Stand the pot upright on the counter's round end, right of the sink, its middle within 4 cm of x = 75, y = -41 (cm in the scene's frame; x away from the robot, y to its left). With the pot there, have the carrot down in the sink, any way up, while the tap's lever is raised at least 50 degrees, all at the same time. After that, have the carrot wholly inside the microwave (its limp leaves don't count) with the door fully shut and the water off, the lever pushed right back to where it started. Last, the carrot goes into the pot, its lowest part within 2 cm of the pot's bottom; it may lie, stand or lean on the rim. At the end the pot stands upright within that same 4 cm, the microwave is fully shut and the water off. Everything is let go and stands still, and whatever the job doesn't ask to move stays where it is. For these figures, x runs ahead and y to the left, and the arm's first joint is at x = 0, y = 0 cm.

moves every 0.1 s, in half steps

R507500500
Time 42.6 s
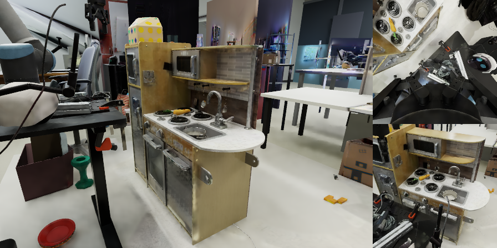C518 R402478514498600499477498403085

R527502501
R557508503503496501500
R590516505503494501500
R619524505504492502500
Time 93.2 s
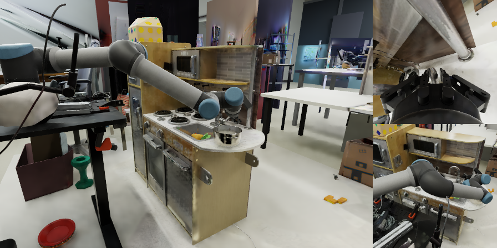C518 R562583532516554582548569445028

R497520502
R495522503501502504500
R495522503502502506500
R495522503502502506500
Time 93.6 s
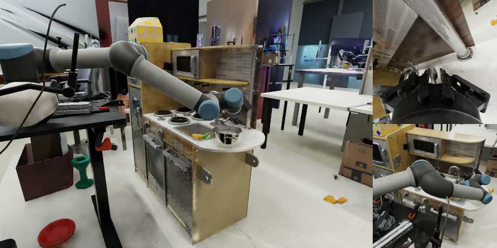C518 R562584532517554582546570445028

R495520503
R495520503501502504500
R495520503
R495522503499502506500
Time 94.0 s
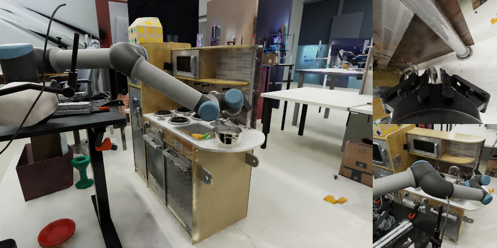C518 R562585532517554582544571445028

R495520503
R495518503
R495516503
R495516503
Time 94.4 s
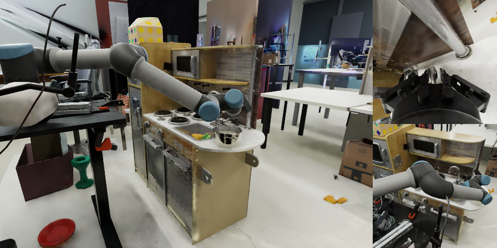C518 R562586532517555582543571444028

R495516503
R497512502
R497510502
R496510501
R496510501
R490478471
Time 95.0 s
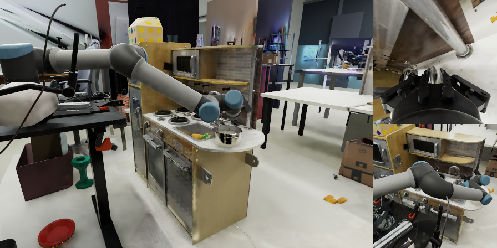C518 R562586532516555582543571444028

R486444440
R479432425497494488500
R478440435492486474500
R478458457490482463500
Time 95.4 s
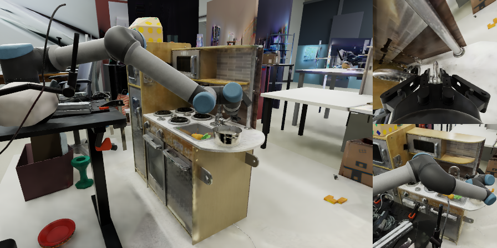C518 R558577522517555582550567445028

R481464472489482462500
R482470481489482462500
R485468481489480462500
R485470481489480462500
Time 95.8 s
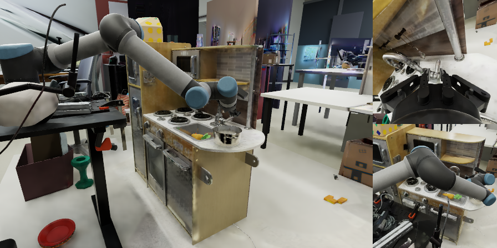C518 R554572517520556580572547449028

R485468481489480462500
R483468482489482462500
R483468482489482462500
R483470482488482460500
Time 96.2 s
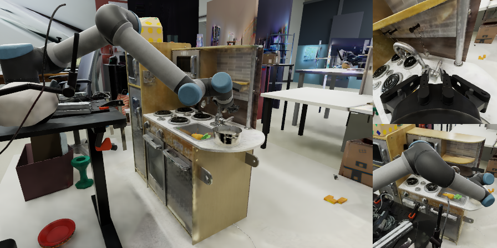C518 R551568515524556579586525456028

R482470481488480460500
R482468481489480462500
R483468482489480462500
R482464483489482462500
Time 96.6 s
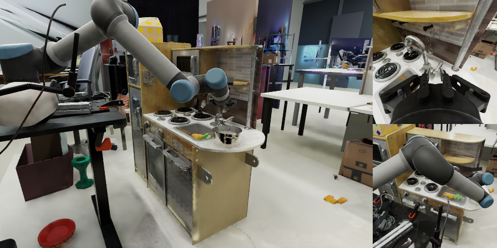C518 R547564512527556578594503465028

R477462484488484460500
R461448488491490461506
R446438495493494461506
R432430509501512480509
